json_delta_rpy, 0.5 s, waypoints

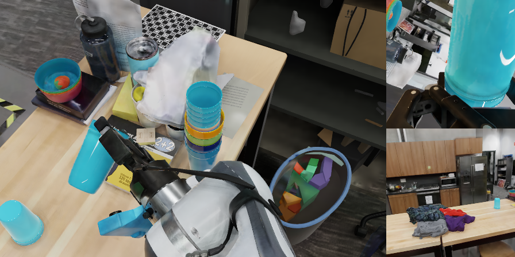R 473 441 338, 51 86 5, -38 17 91, 74. Camera 145 159 910, 54 20 -82, 35 -94 0

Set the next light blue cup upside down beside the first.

{"arm": {"position": {"x": -73.4, "y": 54.3, "z": -104.0}, "rotation": {"roll": 4.3, "pitch": 38.4, "yaw": 1.4}, "grip": 0.60}}
